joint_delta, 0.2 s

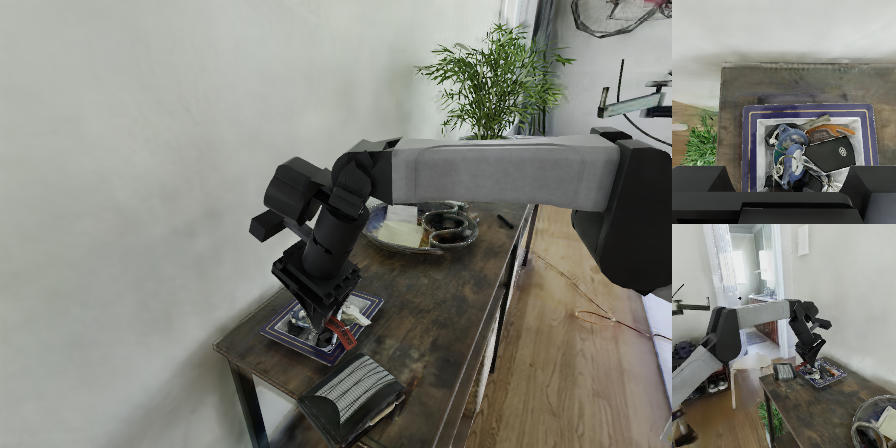R joints 15 150 149 -62 7 13, 550 135 52, 47 -1 -89, 0 -100 1, 36. Camera 299 437 393, 53 -73 -43, -83 -56 -7

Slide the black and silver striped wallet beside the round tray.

R499501501522498500500
